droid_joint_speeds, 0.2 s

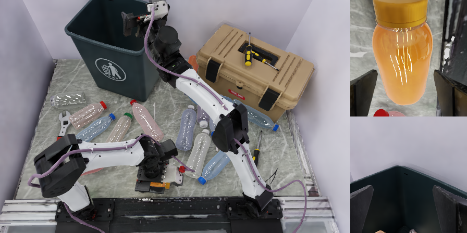R joints 41 134 137 19 14 -1, 540 111 439, 84 41 36, 46 -88 -7, 87. L joints -63 93 53 -50 7 34, 105 92 34, -10 -9 -99, -99 13 9, 82. Camera -175 14 957, 52 -3 -85, -2 -100 3

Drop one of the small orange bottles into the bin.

[-0.04, -0.43, -0.53, -0.21, 0.44, 0.12, 0.00, -0.01, 0.03, 0.01, 0.00, -0.01, -0.01, 0.52]
